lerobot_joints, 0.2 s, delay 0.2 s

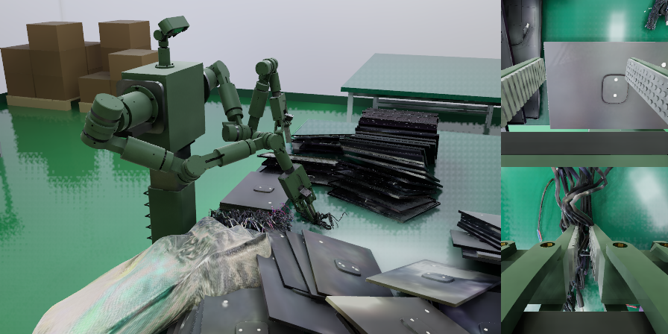R joints 151 -120 38 38 25 -71 -89, 566 41 38, 36 28 -89, -49 -76 -43, 11. L joints -124 -121 116 -124 38 154 -2, 379 315 213, 21 0 -98, 0 -100 0, 82. Camera 944 -1676 871, -32 88 -34, 94 34 0
{"right_j1.pos": 151.2, "right_j2.pos": -120.3, "right_j3.pos": 37.5, "right_j4.pos": 37.6, "right_j5.pos": 25.2, "right_j6.pos": -70.7, "right_j7.pos": -88.9, "right_grip.pos": 13, "left_j1.pos": -124.0, "left_j2.pos": -121.3, "left_j3.pos": 115.7, "left_j4.pos": -124.0, "left_j5.pos": 37.8, "left_j6.pos": 153.7, "left_j7.pos": -2.3, "left_grip.pos": 97}

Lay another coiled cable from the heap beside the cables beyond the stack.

{"right_j1.pos": 151.1, "right_j2.pos": -119.2, "right_j3.pos": 33.8, "right_j4.pos": 37.4, "right_j5.pos": 28.1, "right_j6.pos": -68.9, "right_j7.pos": -87.4, "right_grip.pos": 35, "left_j1.pos": -124.0, "left_j2.pos": -121.3, "left_j3.pos": 115.7, "left_j4.pos": -124.0, "left_j5.pos": 37.8, "left_j6.pos": 153.7, "left_j7.pos": -2.3, "left_grip.pos": 100}
